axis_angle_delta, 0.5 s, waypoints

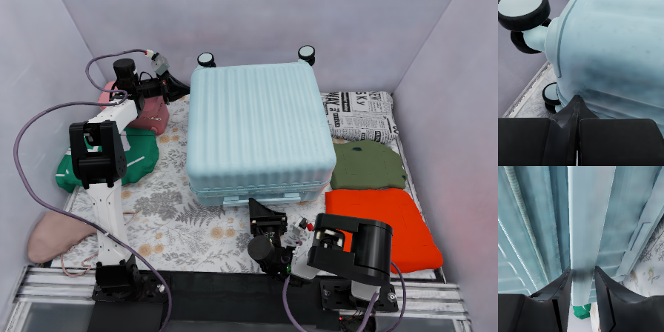R 231 -18 82, 99 7 -15, -14 -6 -99, 26. L 596 212 169, 40 -91 -8, -91 -40 -1, 0. Camera -97 -3 847, 51 0 -86, 3 -100 1

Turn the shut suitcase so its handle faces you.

right position: -1.0 1.2 0.7; rotation: 0.02 0.11 0.99 4.4; gripper: 0.0
left position: -3.0 -2.8 0.1; rotation: -0.29 0.28 -0.92 5.1
